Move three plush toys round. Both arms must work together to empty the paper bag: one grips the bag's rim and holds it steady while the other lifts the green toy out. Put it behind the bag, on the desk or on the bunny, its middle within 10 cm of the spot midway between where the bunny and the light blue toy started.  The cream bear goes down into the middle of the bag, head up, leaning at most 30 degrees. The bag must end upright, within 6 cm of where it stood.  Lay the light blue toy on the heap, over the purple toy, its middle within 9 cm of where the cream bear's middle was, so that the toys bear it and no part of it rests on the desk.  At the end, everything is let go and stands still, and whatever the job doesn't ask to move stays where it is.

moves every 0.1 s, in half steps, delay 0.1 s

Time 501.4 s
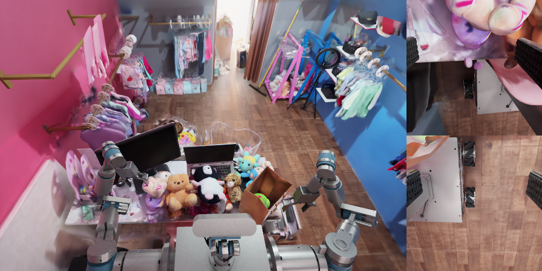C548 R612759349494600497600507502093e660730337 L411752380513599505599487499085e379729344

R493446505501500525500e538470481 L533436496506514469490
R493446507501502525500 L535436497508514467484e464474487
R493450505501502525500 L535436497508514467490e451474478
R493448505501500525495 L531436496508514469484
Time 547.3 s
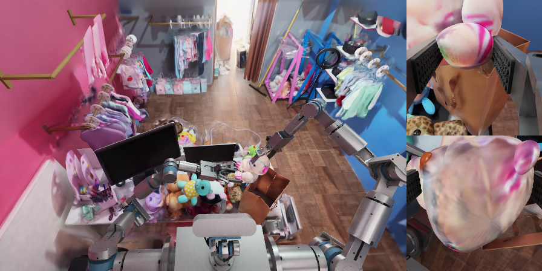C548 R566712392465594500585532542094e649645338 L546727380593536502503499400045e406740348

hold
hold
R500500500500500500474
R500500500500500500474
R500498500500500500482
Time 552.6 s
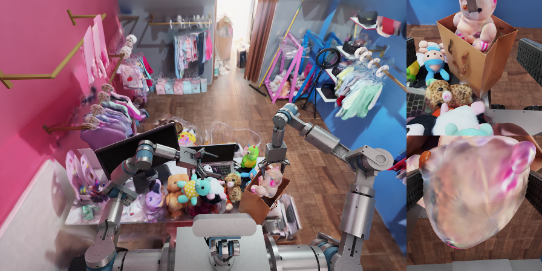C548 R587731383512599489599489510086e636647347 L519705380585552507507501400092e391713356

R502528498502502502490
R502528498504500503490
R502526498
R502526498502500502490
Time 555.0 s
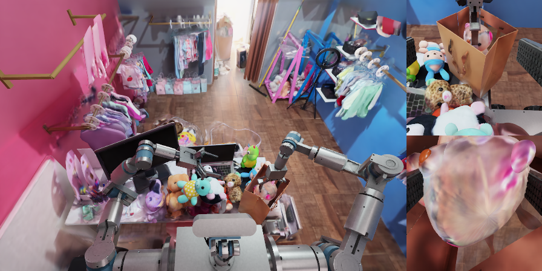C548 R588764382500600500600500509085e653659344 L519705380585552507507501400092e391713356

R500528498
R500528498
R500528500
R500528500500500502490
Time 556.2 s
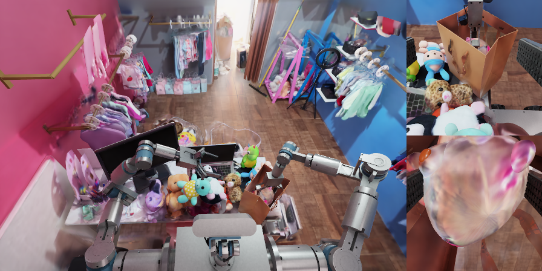C548 R589781382499600500600501509085e654666347 L519705380585552507507501400092e391713356

R500520500
R500508500500500500514
R500502500500500500510
R500502500500500500508
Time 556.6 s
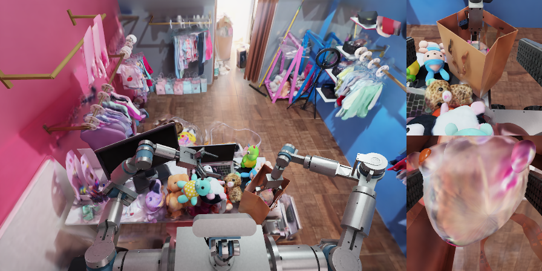C548 R589785381500600500600500509088e654668347 L519705380585552507507501400092e391713356

hold
hold
hold
hold
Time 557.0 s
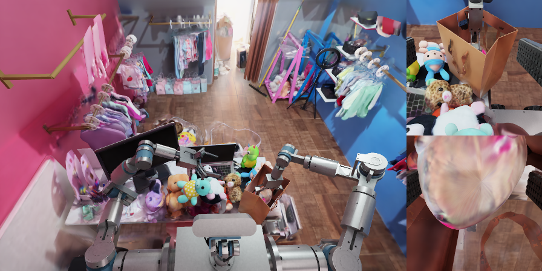C548 R589785381499600500600501509093e654668347 L519705380585552507507501400092e391713356

hold
hold
R500456500
R500414500
R498400502
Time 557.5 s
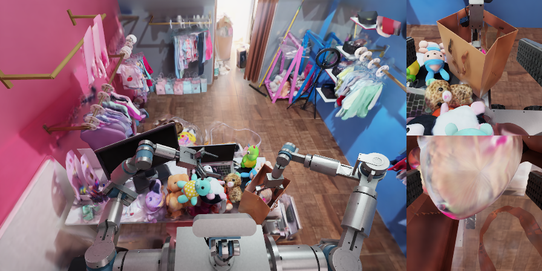C548 R589780381500600499600500509093e654665346 L519705380585552507507501400092e391713356

R500400500
R500400500
R502400502
R502400502
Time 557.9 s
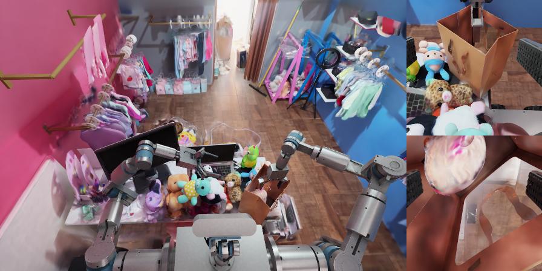C548 R589758381500600499600500509093e654657342 L519705380585552507507501400092e391713356

R500402500
R500402500
R500400498
R498444500
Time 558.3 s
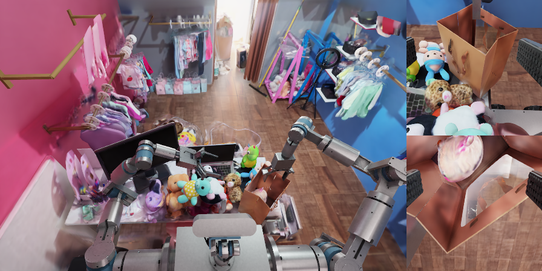C548 R590737381500600499600501508093e653650338 L519705380585552507507501400092e391713356

R498486500
R500500500
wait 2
L493512497499500506500e502496502
L469542492496498522500e505484507
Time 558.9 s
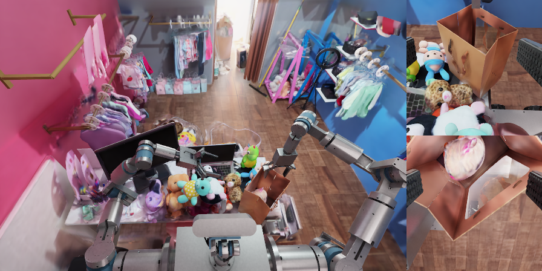C548 R588731382498600501600501508093e652648337 L518706380585553507507501400092e391713356

L441572489493496539500e510468512
L416584490495494550500e513460515
L401574493496492552500e514458513
L407554498498492544500e512462510
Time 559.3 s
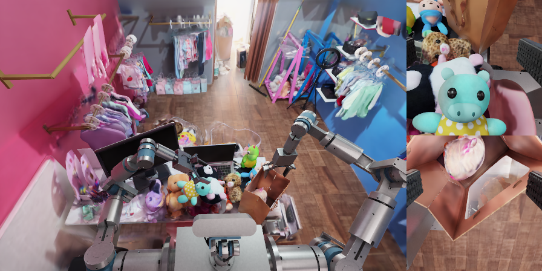C548 R588731382498600501600501509093e652648337 L503721378564577507512499401092e393707358

L437530500499494528500e507476505
L476510499500498510500e504490503
hold
hold
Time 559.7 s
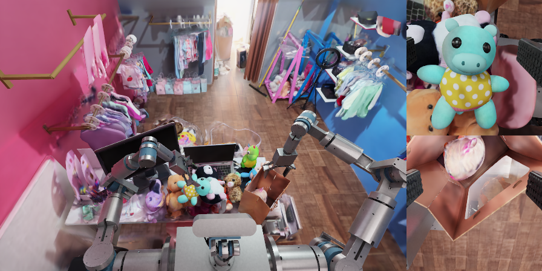C548 R588731382498600501600501509093e652648337 L492727378550586508515500401092e394703359

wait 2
L500512500
L498524500500502502500
L498528500500504502500e515536497
L498526500500504500500e519542497
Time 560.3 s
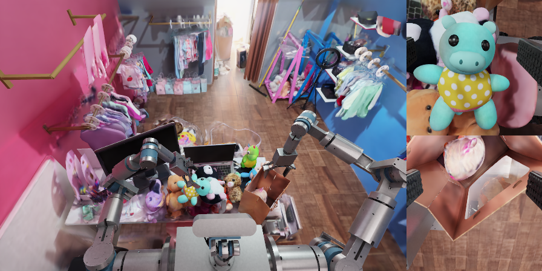C548 R588731382499600501600501509093e652648337 L492730378549587507514500401092e394705359

L498528498498504500500
L498528498500504500500
L498522500
L502522500500502502500e513526496
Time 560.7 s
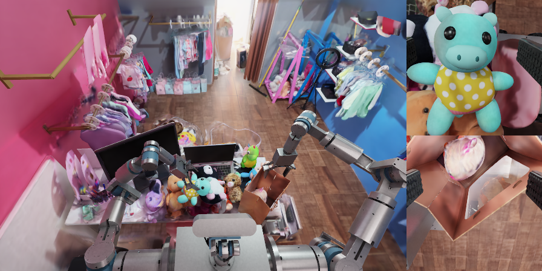C548 R588731382499600501600501509093e652648337 L492736377549587506511500401092e396712358

L508526501e519530497
L511526498
L508526500
L508526501
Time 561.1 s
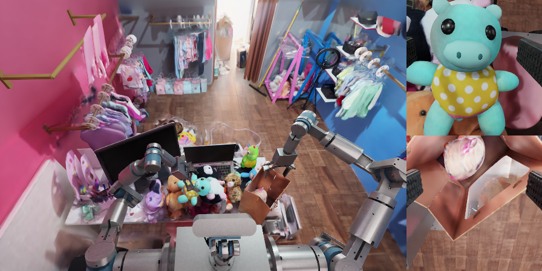C548 R588731382499600501600501509093e652648337 L493741378548588505510500401092e398717357

L510526500498502500500
L506518499
L508518501
L512522502
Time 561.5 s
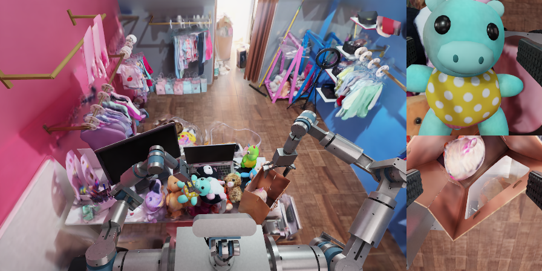C548 R588731382499600501600501509093e652648337 L494746378548587504509500400092e398720356

L514524501
L514524501
L514524501
L514524501
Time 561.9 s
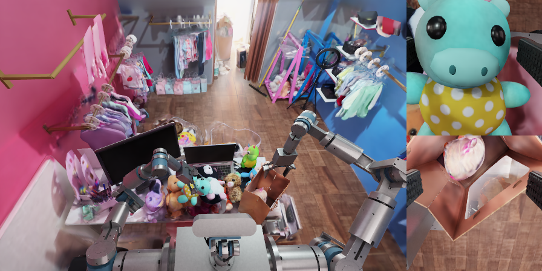C548 R588731382499600501600501509093e652648337 L497751378548587504509500400092e399723355

L510522500
L504510499500500500470
L502502500500500500470
L502500500500500500480
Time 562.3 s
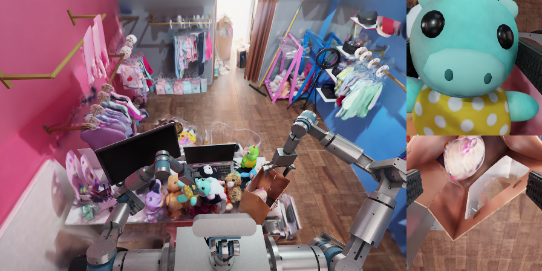C548 R588731382499600501600501509093e652648337 L499755378548587504509500400081e400725355

L500500500500500500484
L500500500500500500484
L500500500500500500484
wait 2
L490456500
L480412498
L467404504502496500490
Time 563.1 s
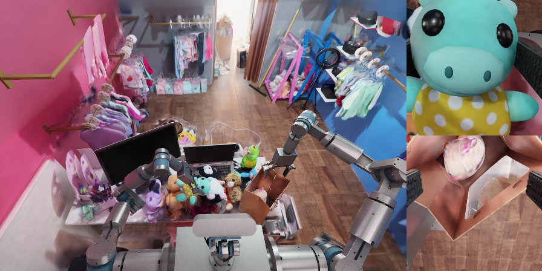C548 R588731382499600501600501509093e652648337 L498749378548588504509499400079e400721356

L456410506502492500490
L443414510502488500490
L435420512500484500490
L432422514500482500490e485464501
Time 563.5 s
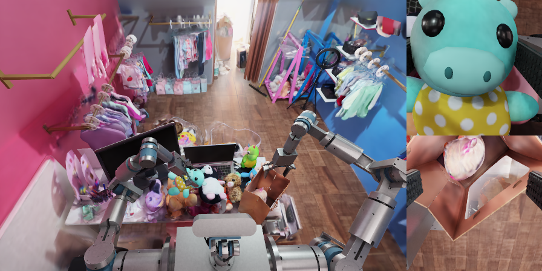C548 R588731382499600501600501509093e652648337 L488729379548587508517500401079e398709359

L432422514502482500490e493466503
L462456509500490498490
L492490500
hold
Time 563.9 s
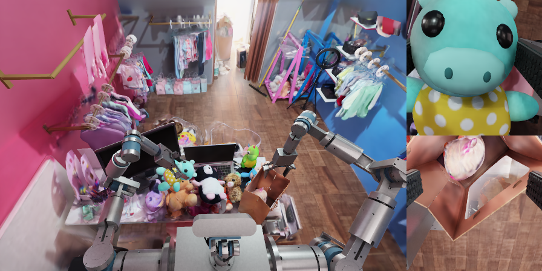C548 R588731382499600501600501509093e652648337 L477717382547587513526500404079e395702359

hold
hold
L494508509500494502490e498502500
L476534530493478503490e489518494
L451566556487456506490e478538488
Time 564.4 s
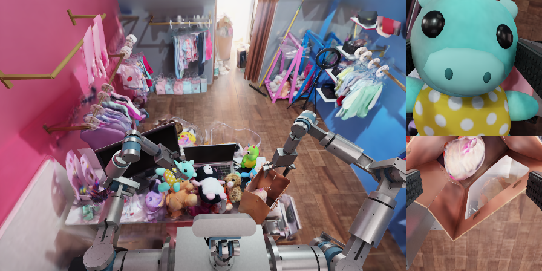C548 R588731382499600501600501509093e652648337 L476719383546587514531499405079e394704359

L426596569484440509490e469552480
L402620575484428511490e461564470
L383634569483422513490e458568464
L369638555487420516490e457568457
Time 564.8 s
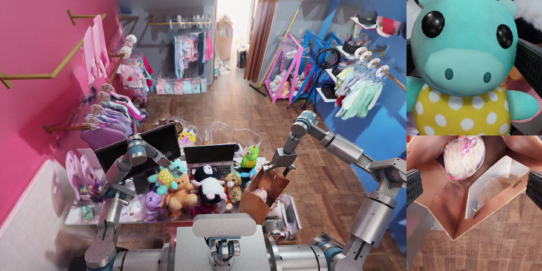C548 R588731382499600501600501509093e652648337 L458741398531592522572492432079e387715354

L365632537490424519490e458562455
L370618522492432519490e462554456
L384598508497444516490e469544459
L410572501499460514490e474534466
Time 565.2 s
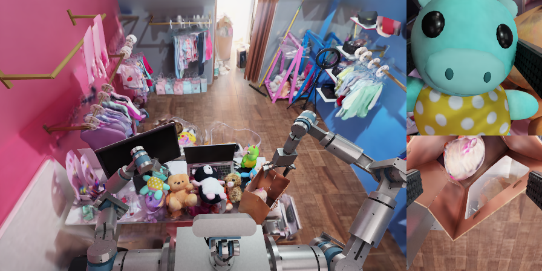C548 R588731382499600501600501509093e652648337 L430767406505596526598500481079e379727345

L447542498500478508490e487518481
L482514499500492502490e495508493
L498502498
L500500500
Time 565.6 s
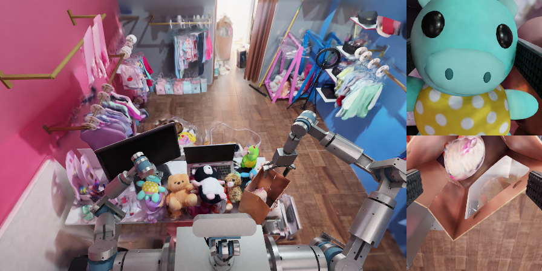C548 R588731382499600501600501509093e652648337 L421775405497597526600505496079e376732341

hold
hold
L502512498
L504524499
L506528501
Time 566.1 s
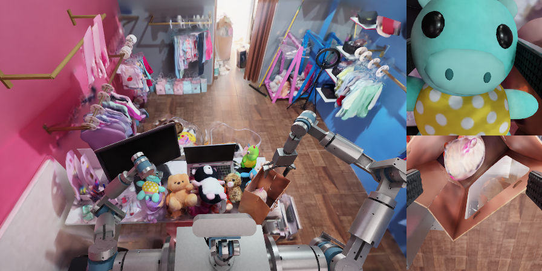C548 R588731382499600501600501509093e652648337 L421776405497597526600505496079e376732341

L506528501
L504518499
L504518499
L504524501
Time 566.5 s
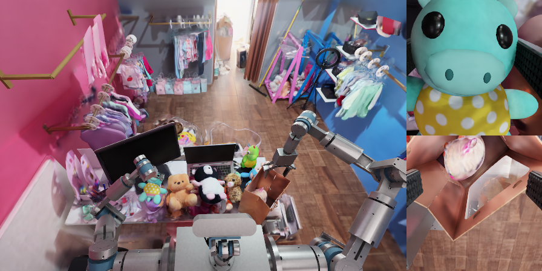C548 R588731382499600501600501509093e652648337 L422781405497597526600505496079e376735339

L504528499
L506528499
L504520501
L500508500502500500515
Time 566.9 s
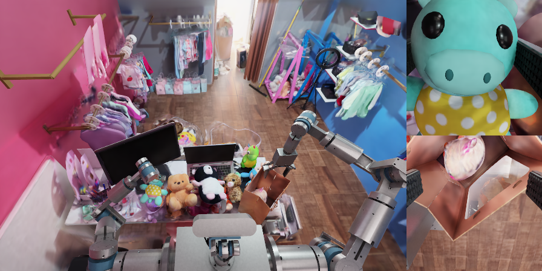C548 R588731382499600501600501509093e652648337 L423786405497597526600505496079e376737337

L500502500502502502515
L500500500500502502512
hold
L502464490
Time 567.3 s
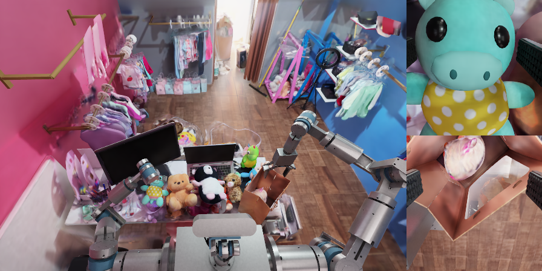C548 R588731382499600501600501509093e652648337 L423787405496596527600505495092e376737338

L502426480
L504414480
L503414482
L500412488
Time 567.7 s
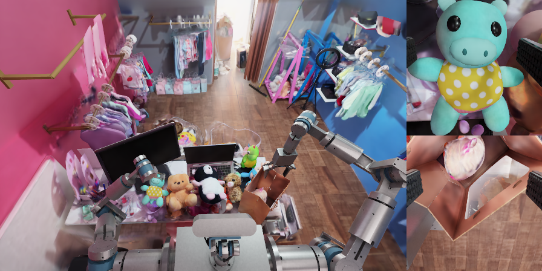C548 R588731382499600501600501509093e652648337 L423773402495596526600506496092e378732342

L499412494
L500412498
L500412502
L499448504
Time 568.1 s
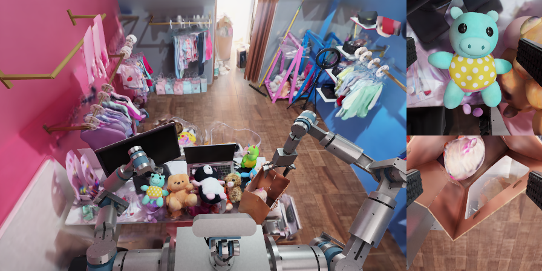C548 R588731382499600501600501509093e652648337 L423754400495596526600506496092e380722348

L500486502
hold
hold
hold
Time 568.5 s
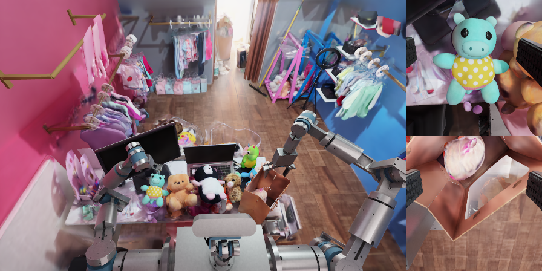C548 R588731382499600501600501509093e652648337 L423749401496596527600506496092e382719350

hold
hold
hold
hold
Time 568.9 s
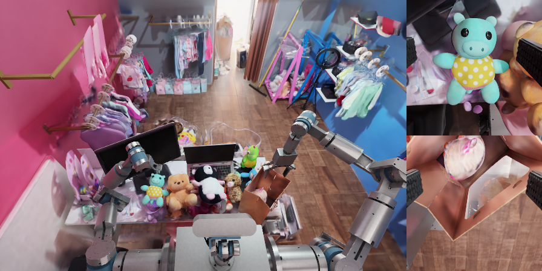C548 R588731382499600501600501509093e652648337 L422750401496596527600506496092e382719350

hold
hold
hold
hold
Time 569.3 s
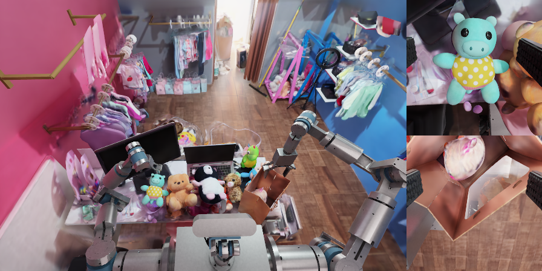C548 R588731382499600501600501509093e652648337 L422750401496596527600506496092e382719350

hold
hold
hold
hold
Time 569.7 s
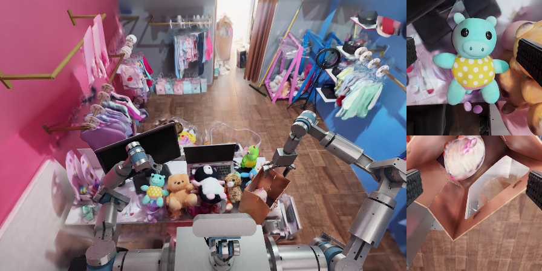C548 R588731382499600501600501509093e652648337 L422750401496596527600506496092e382719350

done
